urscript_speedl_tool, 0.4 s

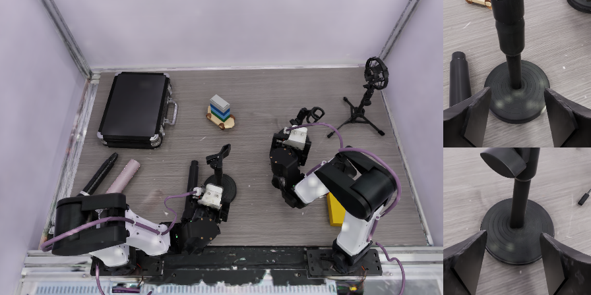R 201 891 521, 30 18 94, 95 -2 -30, 60. L -41 877 344, 29 19 94, 95 4 -31, 61. Camera 964, -2 87 49, 100 3 0

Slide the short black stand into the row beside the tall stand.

speedl(in_tool([0.007, 0.012, 0.049, -0.14, 0.15, 0.02]), a=5) # right
rq_move(78) # right
speedl(in_tool([0.012, -0.001, 0.019, 0.06, 0.07, -0.03]), a=5) # left
rq_move(76) # left
